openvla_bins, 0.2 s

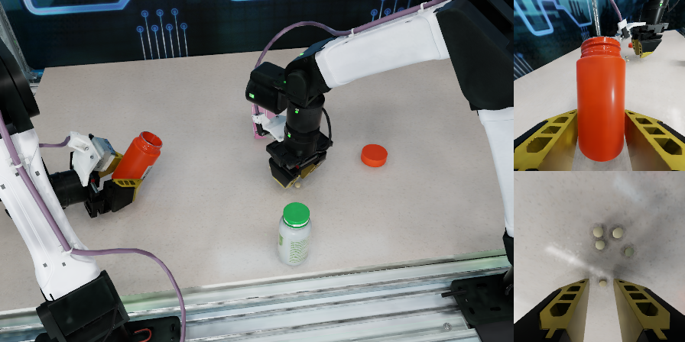R 72 13 842, -3 66 75, 78 -45 43, 31. L -228 5 808, 77 -23 59, 56 68 -47, 52. Camera 620, -1 -71 -70

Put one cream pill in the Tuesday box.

128 127 128 128 128 128 86 128 128 128 128 128 128 98
